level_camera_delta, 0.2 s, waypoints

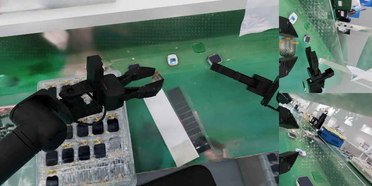R 254 662 357, -84 13 52, 38 83 41, 53. L 48 589 280, 86 29 42, 49 -25 -83, 44. Camera 753, 0 93 37, 100 0 0

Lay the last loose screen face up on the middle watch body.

R492483492472486523499 L507462523501482472493
